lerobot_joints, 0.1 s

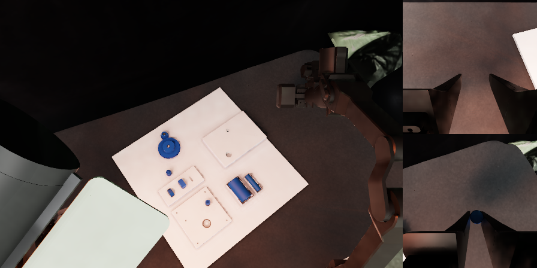R joints -21 114 81 -25 0 0, 457 -428 71, 48 -19 -85, -36 -93 0, 13. L joints 2 84 54 -29 1 1, 358 260 110, 52 0 -85, 0 -100 1, 42. Camera 151 -6 778, 39 -14 -91, -36 -93 -1
{"right_j1.pos": -21.1, "right_j2.pos": 114.1, "right_j3.pos": 80.8, "right_j4.pos": -25.2, "right_j5.pos": 0.1, "right_j6.pos": 0.2, "right_grip.pos": 15, "left_j1.pos": 2.2, "left_j2.pos": 83.6, "left_j3.pos": 54.0, "left_j4.pos": -28.9, "left_j5.pos": 1.0, "left_j6.pos": 1.5, "left_grip.pos": 49}

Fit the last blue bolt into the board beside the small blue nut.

{"right_j1.pos": -18.6, "right_j2.pos": 112.5, "right_j3.pos": 79.0, "right_j4.pos": -25.0, "right_j5.pos": -0.1, "right_j6.pos": -0.1, "right_grip.pos": 7, "left_j1.pos": 2.2, "left_j2.pos": 83.6, "left_j3.pos": 54.0, "left_j4.pos": -28.9, "left_j5.pos": 1.0, "left_j6.pos": 1.5, "left_grip.pos": 50}
